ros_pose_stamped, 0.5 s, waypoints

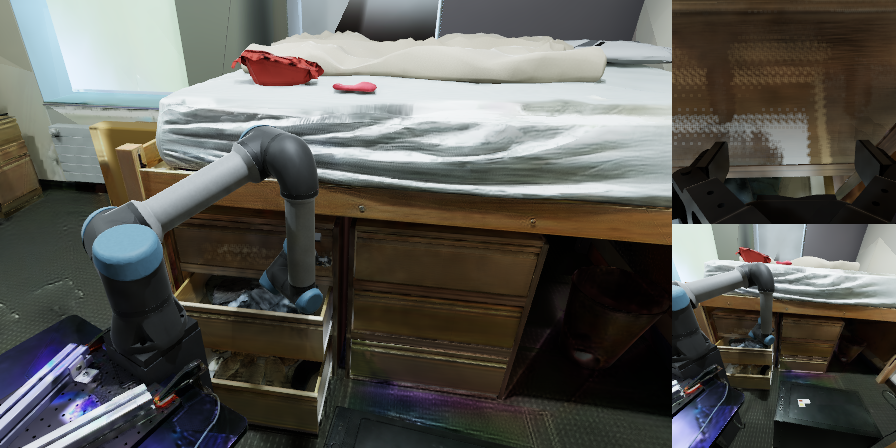R 659 31 599, 67 26 -70, 37 -93 1, 85. Camera -354 -686 1432, 75 46 -48, 52 -85 0
pose: {position: {x: 0.6588, y: 0.0312, z: 0.5990}, orientation: {x: -0.904, y: -0.174, z: -0.383, w: 0.070}}
gripper: {position: 0.0846}

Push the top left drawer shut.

pose: {position: {x: 0.6650, y: 0.0326, z: 0.5990}, orientation: {x: -0.905, y: -0.174, z: -0.383, w: 0.071}}
